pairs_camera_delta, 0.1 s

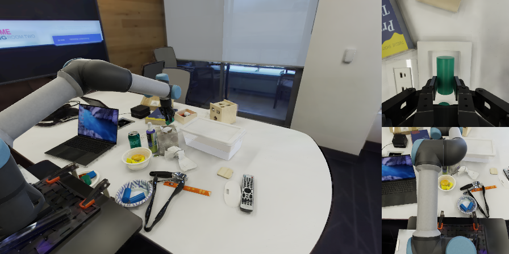R -151 -53 1313, 7 86 50, 81 24 -54, 26. Camera 641, -4 -89 -45

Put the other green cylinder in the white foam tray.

position x=-1 y=+2 z=+3 rotation rx=-0.1 ry=+0.0 rz=+0.0 grip=-26
